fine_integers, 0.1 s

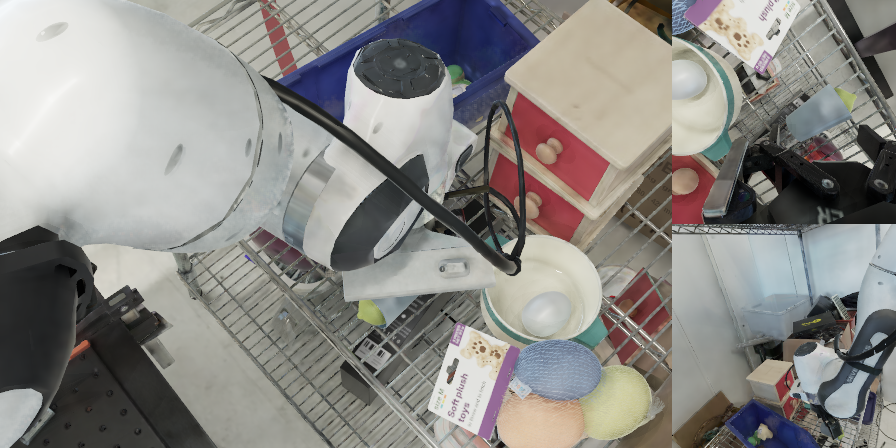R 602 -1 39, 0 -8 -100, -85 52 -4, 88. Camera 328 -250 885, 27 36 -89, 79 -61 0
60154,-103,3900,15087,-27056,1108,8805

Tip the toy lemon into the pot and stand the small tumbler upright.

59511,-717,4177,9364,-30984,493,8840
